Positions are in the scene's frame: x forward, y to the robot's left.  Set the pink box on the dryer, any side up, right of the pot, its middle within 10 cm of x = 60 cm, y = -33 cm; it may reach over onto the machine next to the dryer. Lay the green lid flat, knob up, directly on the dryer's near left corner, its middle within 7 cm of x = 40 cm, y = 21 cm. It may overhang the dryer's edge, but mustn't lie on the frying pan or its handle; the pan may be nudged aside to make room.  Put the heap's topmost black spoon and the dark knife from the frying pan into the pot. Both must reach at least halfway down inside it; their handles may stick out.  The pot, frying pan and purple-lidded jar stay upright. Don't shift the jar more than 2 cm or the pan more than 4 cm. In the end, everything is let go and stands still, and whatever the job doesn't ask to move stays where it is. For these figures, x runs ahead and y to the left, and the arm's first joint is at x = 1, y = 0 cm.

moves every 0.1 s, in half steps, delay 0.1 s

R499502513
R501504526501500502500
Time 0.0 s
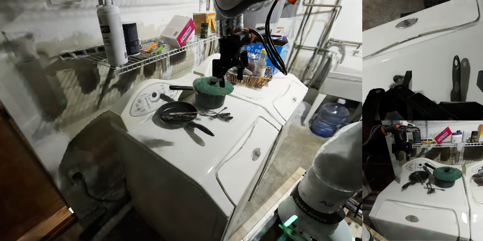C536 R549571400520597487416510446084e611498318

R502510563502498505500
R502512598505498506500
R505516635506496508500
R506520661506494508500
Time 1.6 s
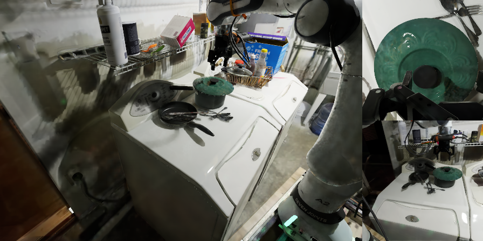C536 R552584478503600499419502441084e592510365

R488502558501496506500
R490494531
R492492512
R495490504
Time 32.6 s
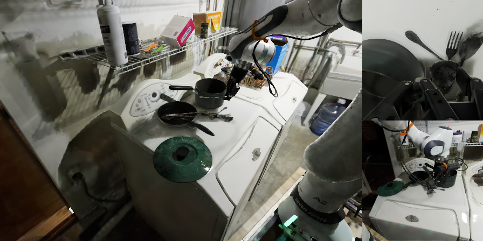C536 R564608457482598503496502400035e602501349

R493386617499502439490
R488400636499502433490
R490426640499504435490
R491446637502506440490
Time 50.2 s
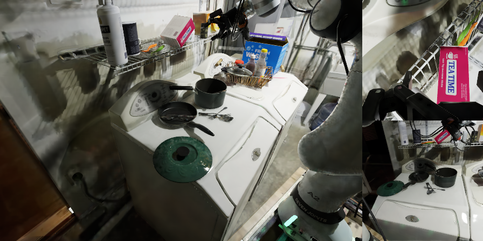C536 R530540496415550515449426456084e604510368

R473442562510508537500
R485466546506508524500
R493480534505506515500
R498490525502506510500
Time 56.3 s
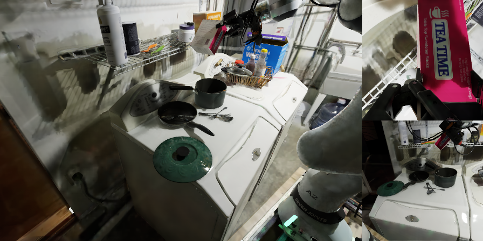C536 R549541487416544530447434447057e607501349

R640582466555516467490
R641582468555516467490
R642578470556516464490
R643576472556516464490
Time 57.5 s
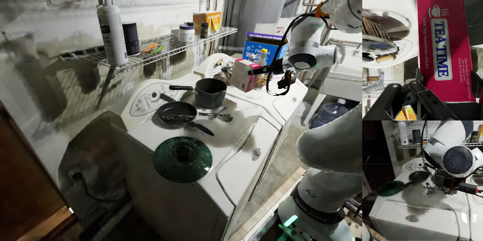C536 R596590478445546569421497439057e609499338

R485594524507502497490
R485578524508502499490
R488554523508502499490
R492536521511502500490
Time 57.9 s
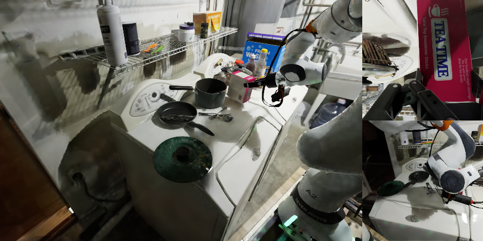C536 R595606478445548569421497439057e610500346

R494518520511500500490
R496506519511500500490
R497496519511500500490
R497494519511502500490
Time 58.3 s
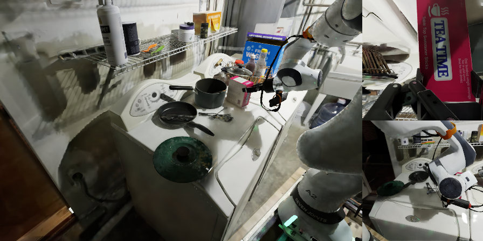C536 R594610477446548569421498439057e610501350

R499494518509502500490
R499494518509502500490
R499494518509502500490
R499494518509502500490
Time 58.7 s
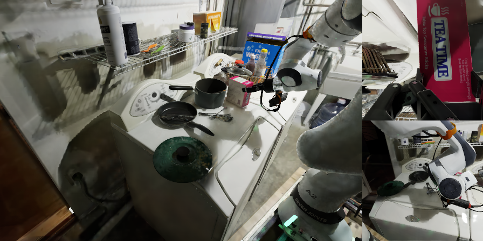C536 R594610478446547569421498439057e610501350

R499494518509500500490
R500496515508500499490
R500496515
R501496513
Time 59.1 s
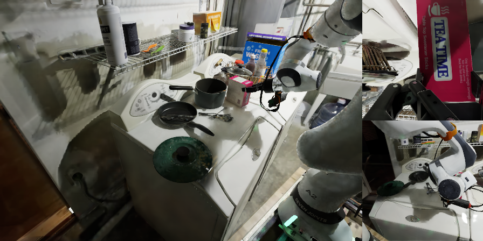C536 R594610479446545571421500439057e610501350

R502498510
R502498505
hold
hold
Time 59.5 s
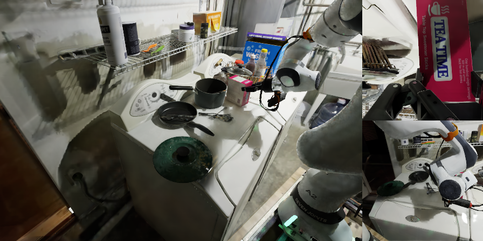C536 R594609480446545571421500439057e610502351

hold
hold
R501500497498500501521
R501498497498500501521
R501498497498500501521
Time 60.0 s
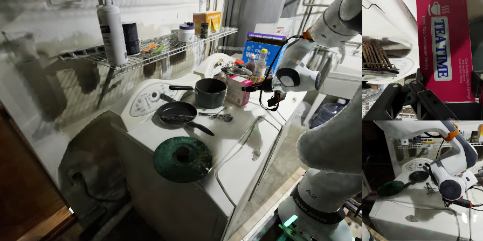C536 R594609480446545571420501439064e610502351

R501498497498500501514
R496502495
R495502494
R494502492
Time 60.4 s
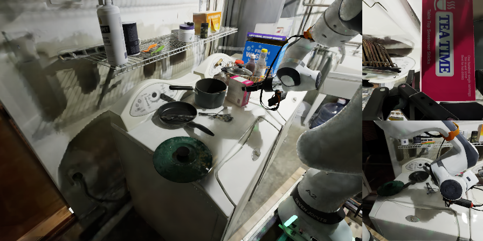C536 R595609481446544572420501440078e610502351

R495502494
R499498487
R503494483
R516482467
R529468452
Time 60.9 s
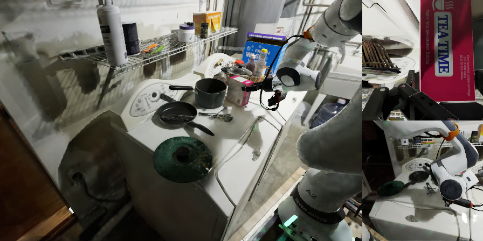C536 R595609480446545571420500440078e610501350

R541450436
R549436423
R547418422
R543406424
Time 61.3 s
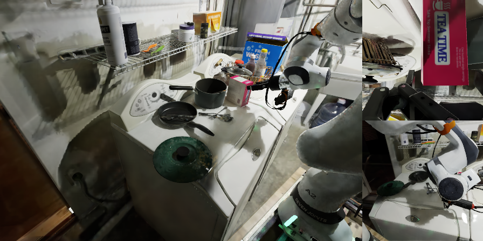C536 R601602473446546571420500440078e610499341

R530400434
R522400442
R513420455
R508440464
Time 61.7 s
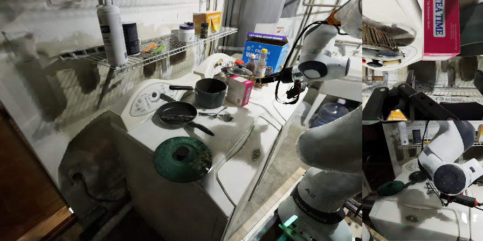C536 R606588467447545571420500440078e609498328

R505468472
R504488479
R504498485
R503500488
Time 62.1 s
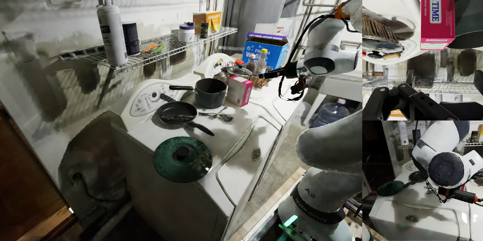C536 R606584465447545572420500440078e608497323

R504498489
R504498489
R503496492
R502496495
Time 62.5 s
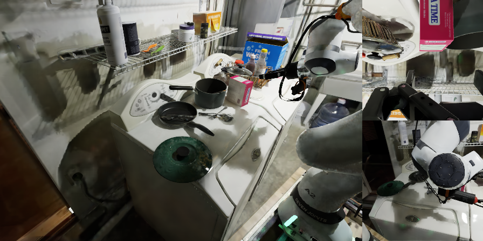C536 R606585464446545571420500440078e608497322

R500496496
hold
hold
hold
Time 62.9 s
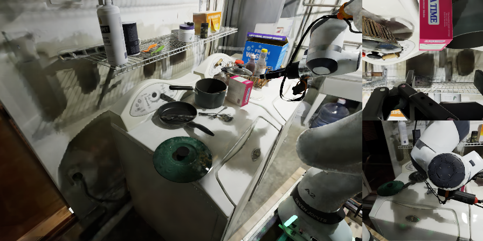C536 R607584464446545571420500439078e608497322

hold
hold
hold
hold
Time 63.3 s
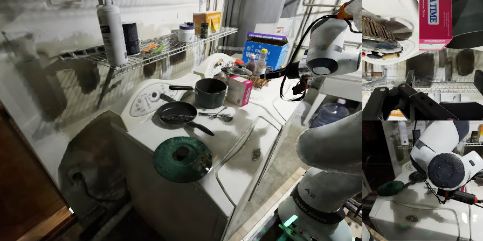C536 R607584463446545571420500439078e608497321

hold
hold
hold
hold
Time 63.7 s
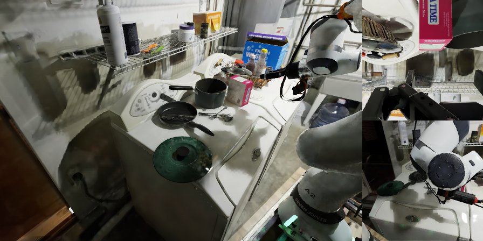C536 R607584463446545571420500439078e608497321

hold
hold
hold
hold
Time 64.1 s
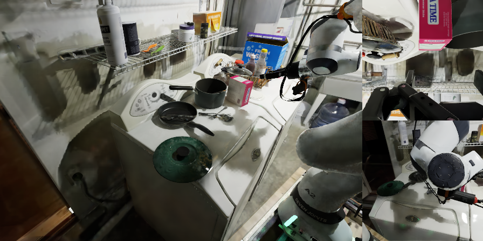C536 R606584463446545571421500439078e608497321

done
